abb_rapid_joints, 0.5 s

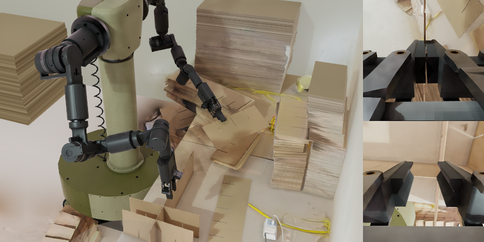R joints -71 60 82 -97 40 106 11, 406 -376 199, 5 12 -99, 5 -99 -12, 29. L joints -82 -68 143 -95 60 14 23, 472 123 239, 71 -60 -37, -23 30 -93, 1. Camera 873 -1534 1388, -28 78 -56, 94 34 0
T_ROB_R: MoveAbsJ [-71.5,60.0,81.8,-97.2,39.8,106.3,11.0], vmax, fine, tool0;
T_ROB_R: g_MoveTo 28.7;
T_ROB_L: MoveAbsJ [-82.1,-68.5,143.5,-95.4,60.5,13.8,23.2], vmax, fine, tool0;
T_ROB_L: g_MoveTo 1.2;

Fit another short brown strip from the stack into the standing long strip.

T_ROB_R: MoveAbsJ [-81.0,60.2,99.2,-95.3,72.7,100.3,-5.7], vmax, fine, tool0;
T_ROB_R: g_MoveTo 30.0;
T_ROB_L: MoveAbsJ [-90.1,-70.8,125.6,-79.4,58.4,-42.0,43.6], vmax, fine, tool0;
T_ROB_L: g_MoveTo 0.0;
